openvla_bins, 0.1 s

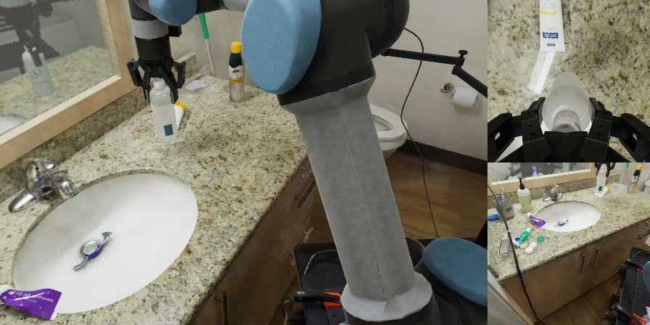R -203 -163 943, 1 79 61, 99 8 -12, 52. Camera 631, 0 -79 -62

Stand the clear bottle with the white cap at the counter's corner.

127 130 129 128 128 128 38
